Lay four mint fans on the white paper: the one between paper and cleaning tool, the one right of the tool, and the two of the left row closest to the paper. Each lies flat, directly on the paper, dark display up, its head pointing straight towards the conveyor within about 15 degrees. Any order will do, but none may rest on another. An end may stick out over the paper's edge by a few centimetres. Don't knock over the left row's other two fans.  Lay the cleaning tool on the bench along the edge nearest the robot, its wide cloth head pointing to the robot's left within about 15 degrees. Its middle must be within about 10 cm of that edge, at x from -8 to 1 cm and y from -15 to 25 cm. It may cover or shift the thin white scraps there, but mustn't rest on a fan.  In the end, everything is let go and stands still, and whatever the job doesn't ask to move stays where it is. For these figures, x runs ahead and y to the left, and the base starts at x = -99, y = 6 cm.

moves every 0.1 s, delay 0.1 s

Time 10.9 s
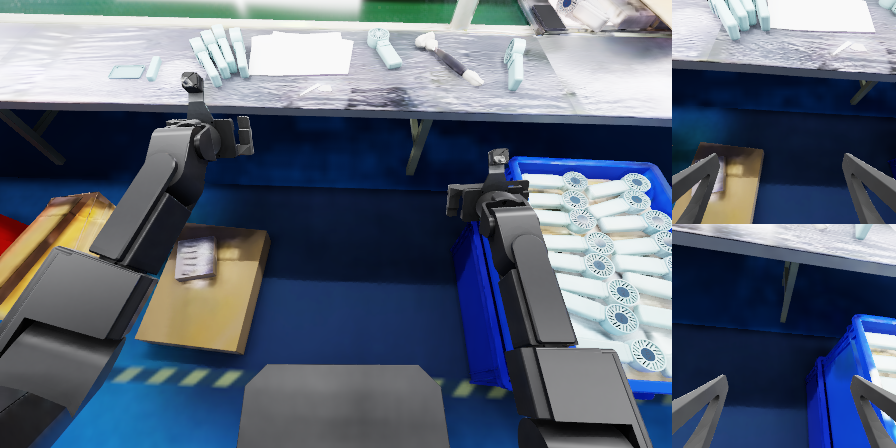C560 R575630350511554584599485497099e578606233 L442609371504561579600493500099e409588263

L486479502486500501500e464445532
L477483495484497501500e466443526
L470486488483494502500e468442519
L464489482482492502500e471444513
L461490477482491502500e474447506
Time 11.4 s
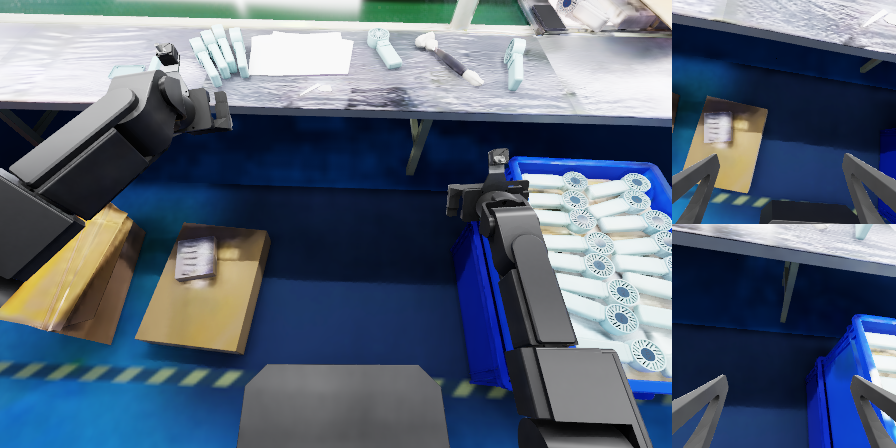C560 R575630350511554584599485497099e578606233 L433604368501584555599491512099e393562277

L459491473483489502500e477452501
L461492471484489501500e480457497
L466492472486490501500e483464495
L471492476489491501500e487470494
L480493481492493500500e490478494
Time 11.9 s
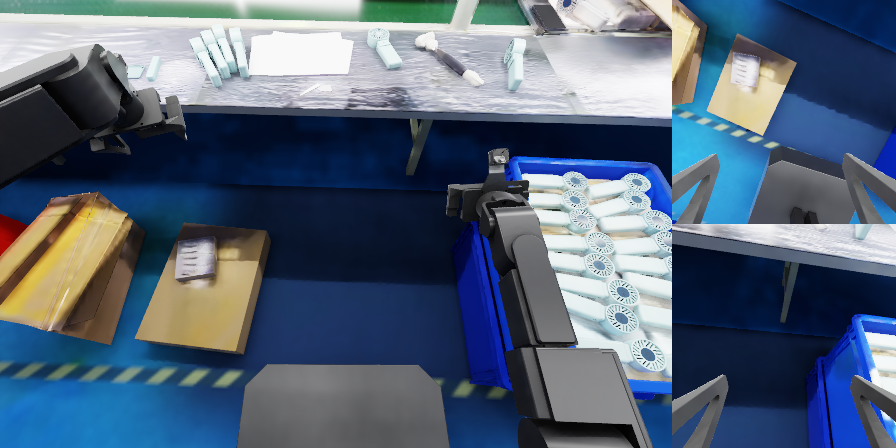C560 R575630350511554584599485497099e578606233 L414603354493597525594498534099e383542278

L488494488496497500500e493486495
L496495494e496492497
L499496497
L501496498
L501496498
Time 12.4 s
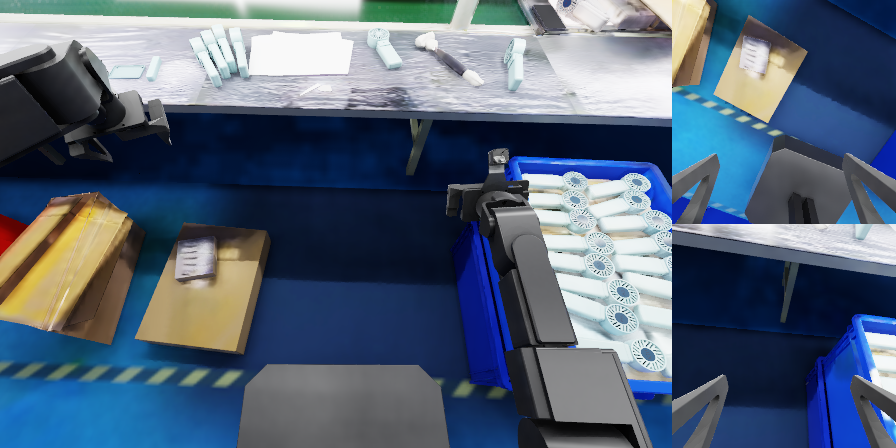C560 R575630350511554584599485497099e578606233 L409602350492598519592500539099e381537277

L501496499
L499497499
L499498499
hold
hold
